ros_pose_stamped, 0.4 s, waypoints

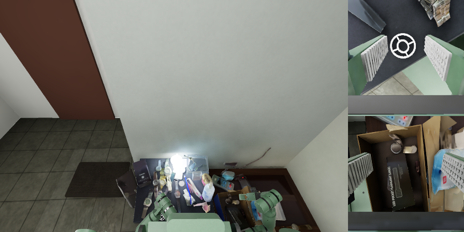R 316 -438 146, 29 -1 -96, -1 -100 1, 85. L 240 119 28, 0 0 -100, -61 -79 0, 51. Camera -54 68 1280, 71 -1 -71, 0 -100 2
right_pose: {position: {x: 0.3161, y: -0.4379, z: 0.1463}, orientation: {x: 0.989, y: -0.007, z: 0.144, w: 0.005}}
right_gripper: {position: 0.0852}
left_pose: {position: {x: 0.2405, y: 0.1190, z: 0.0280}, orientation: {x: 0.947, y: -0.323, z: -0.002, w: 0.001}}
left_gripper: {position: 0.0507}

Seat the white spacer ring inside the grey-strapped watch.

left_pose: {position: {x: 0.2390, y: 0.1227, z: 0.0305}, orientation: {x: 0.946, y: -0.323, z: -0.003, w: 0.000}}
left_gripper: {position: 0.0515}
